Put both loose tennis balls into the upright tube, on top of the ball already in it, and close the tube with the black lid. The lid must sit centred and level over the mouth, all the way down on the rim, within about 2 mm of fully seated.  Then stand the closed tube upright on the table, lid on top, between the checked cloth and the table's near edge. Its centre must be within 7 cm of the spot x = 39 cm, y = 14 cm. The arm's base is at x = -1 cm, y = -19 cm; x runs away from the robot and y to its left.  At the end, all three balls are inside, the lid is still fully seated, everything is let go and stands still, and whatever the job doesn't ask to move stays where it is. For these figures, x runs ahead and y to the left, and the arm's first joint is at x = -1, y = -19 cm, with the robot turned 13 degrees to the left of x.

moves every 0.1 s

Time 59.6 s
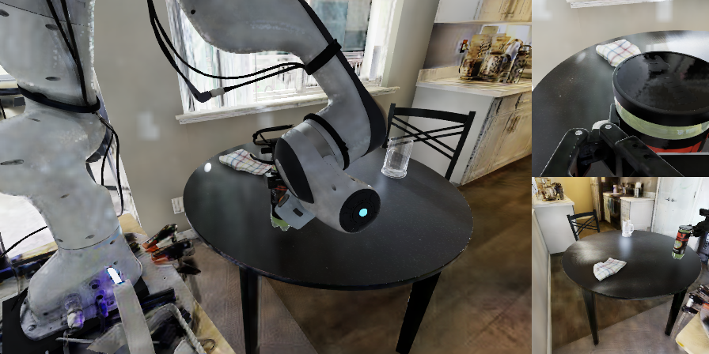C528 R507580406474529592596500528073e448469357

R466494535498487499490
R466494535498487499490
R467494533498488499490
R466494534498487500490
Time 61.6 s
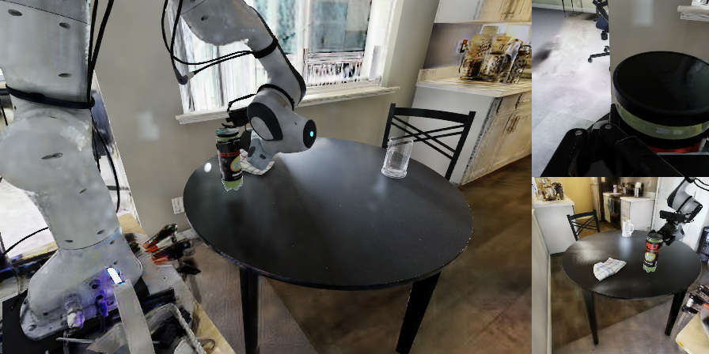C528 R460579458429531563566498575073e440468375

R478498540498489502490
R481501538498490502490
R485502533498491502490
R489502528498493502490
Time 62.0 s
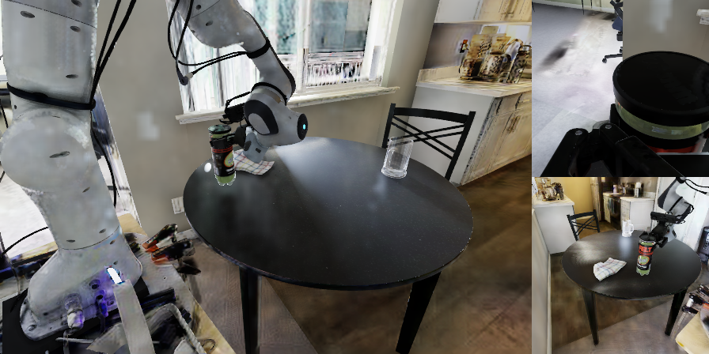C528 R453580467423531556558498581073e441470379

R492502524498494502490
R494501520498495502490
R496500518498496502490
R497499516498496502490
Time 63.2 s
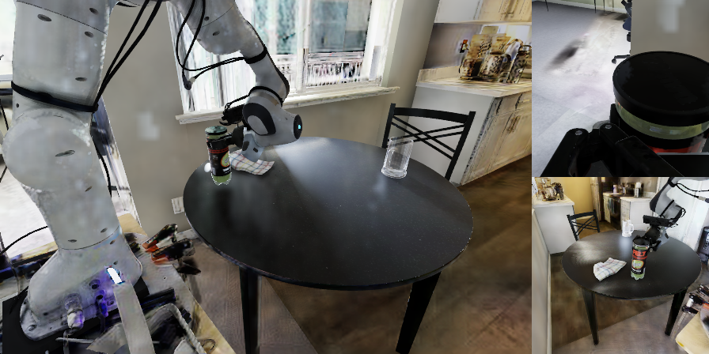C528 R449583474420531551553498585073e443473385

R501496507
R501496506
R501497503
hold
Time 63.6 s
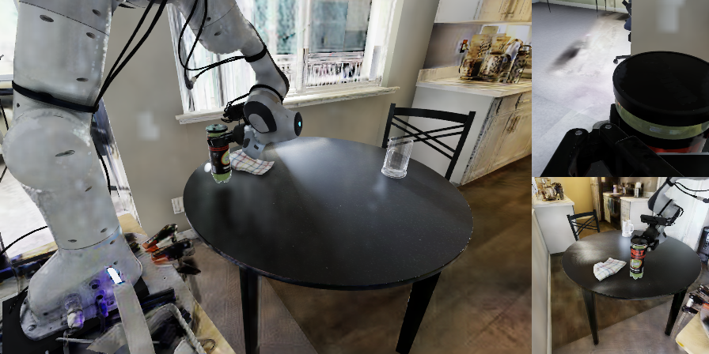C528 R449582476419531550552500585073e444474385

R501499497
R501499497
R500499497
R499498498
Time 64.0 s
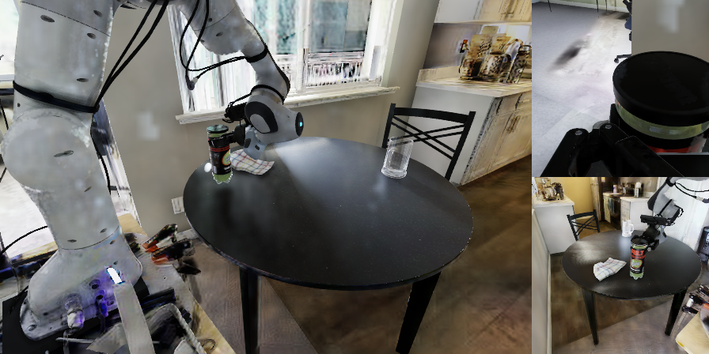C528 R449582476419531549552501585073e444474385

R498498499
R498498499
R498498499
R499499499
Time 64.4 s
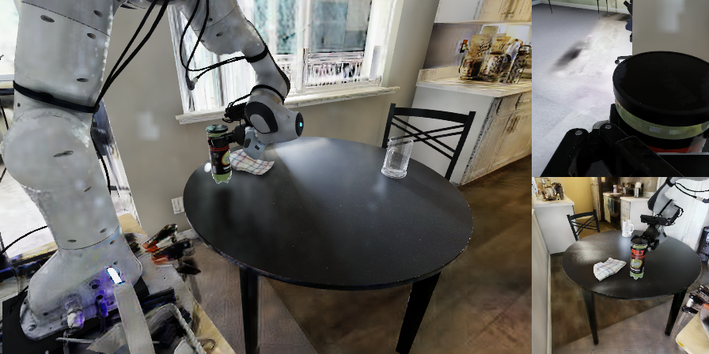C528 R449582476419531549552501586073e445474385

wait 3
R500503499
R500507499
R500510499
R500512499
R501511500
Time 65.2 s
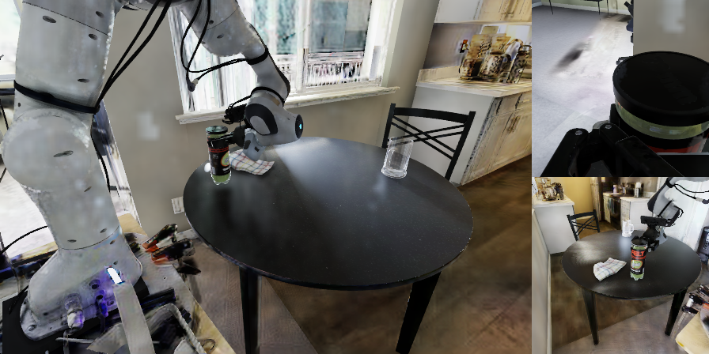C528 R448583475418530549552502586073e445475385

R501510500
R501507499
R501505498
R501504498
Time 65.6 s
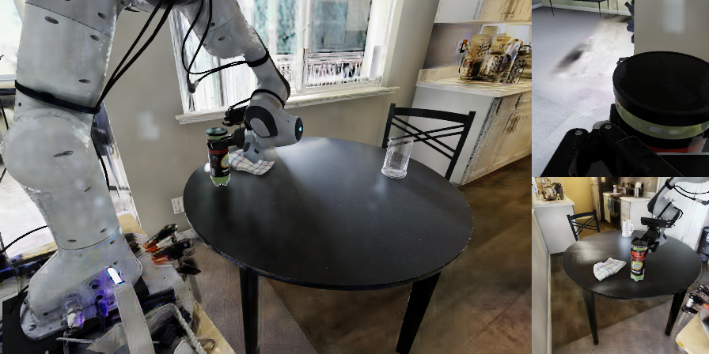C528 R448585475418530549552502586073e446476386

R501504498
R501504499
R501504499
R501504499501500498515
R501504499501501498515
R501504499500501498515
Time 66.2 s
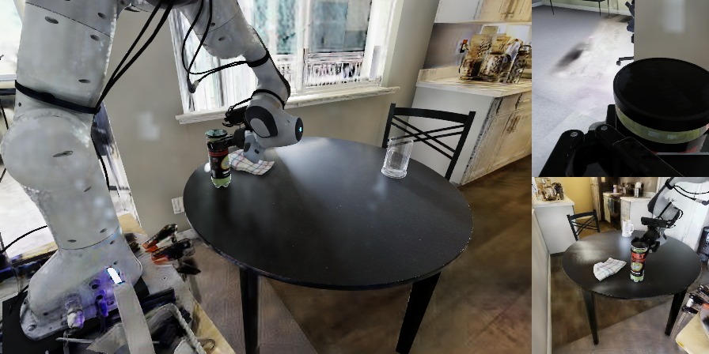C528 R448585475418530549551500586082e446476386

R501504499500501499509
R500504499
R500503500
R500503500
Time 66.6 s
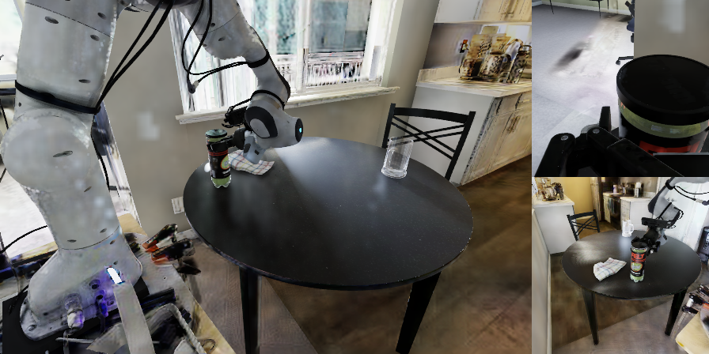C528 R448585474418530549551500586087e446476386

hold
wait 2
R500499502
R508499496
R517499491
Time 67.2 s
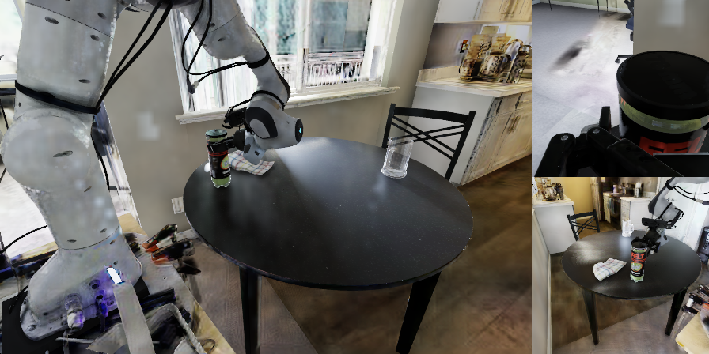C528 R449586474419531550552500585087e446476385

R528495484
R536490478
R535486477
R534477477500497502500
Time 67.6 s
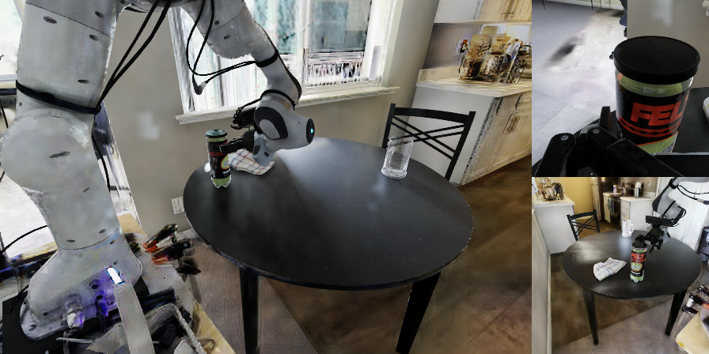C528 R459585469421532552555499584087e448475383

R531471479500497502500
R526469482499496502500
R522470484498496502500
R514476487498496502500
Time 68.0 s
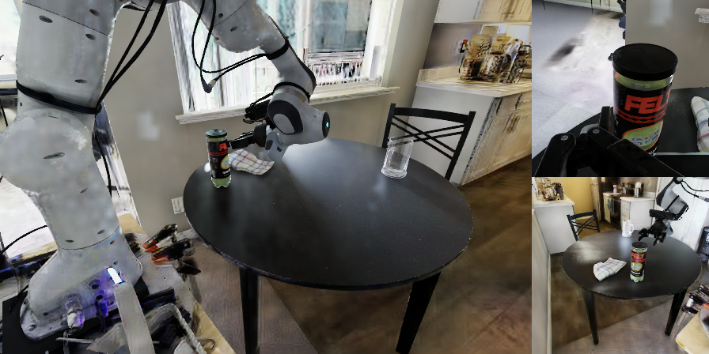C528 R468578464421531552554497584087e449475381

R508482490497497502500
R502489492497497503500
R499492493497497503500
R498494494497497503500
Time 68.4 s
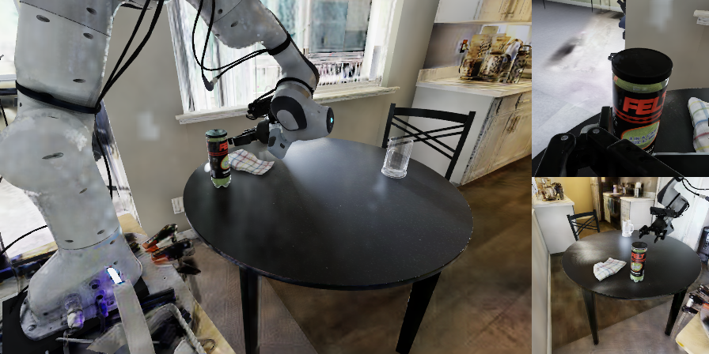C528 R469576464421532552554497584087e448474380

R499494494497497503500
R499494494497497503500
R499494494498497503500
R500495495498498502500
R501497497
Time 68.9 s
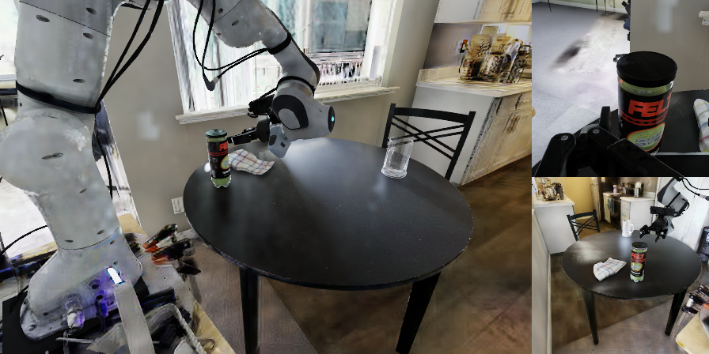C528 R469575462419531550553500585087e448474380

R501499499
hold
hold
hold
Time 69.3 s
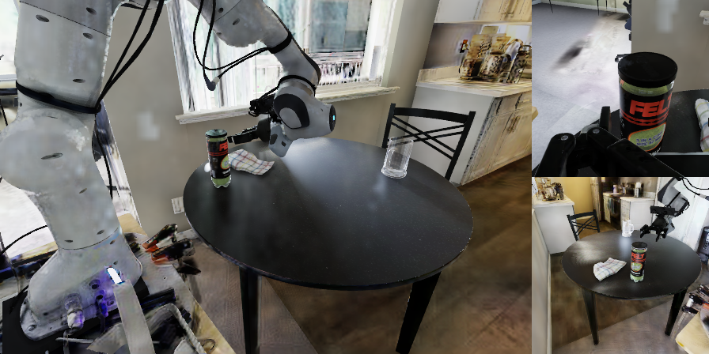C528 R469574462419531550552500585087e448474379

hold
hold
hold
hold
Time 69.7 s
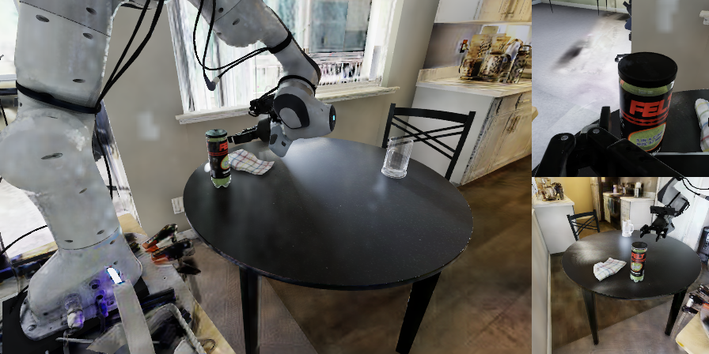C528 R469574462419531550552500585087e448474379

hold
hold
hold
hold
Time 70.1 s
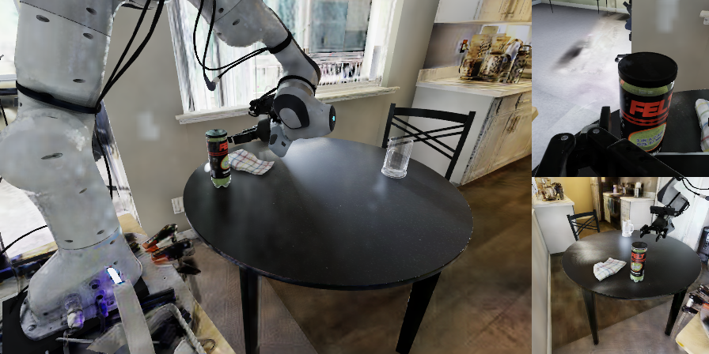C528 R469574462419531550552500585087e449474379

hold
hold
hold
hold
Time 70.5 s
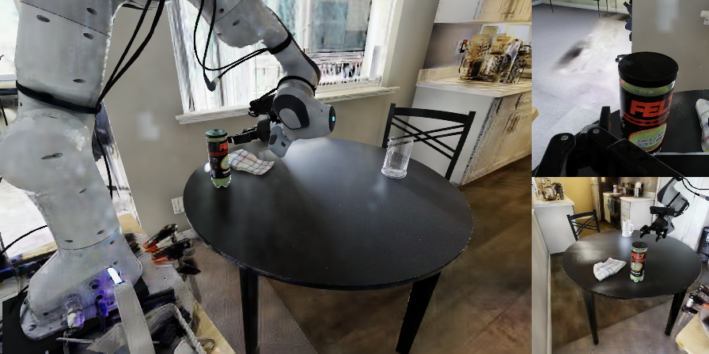C528 R469574462419531549552501585087e449475380

done
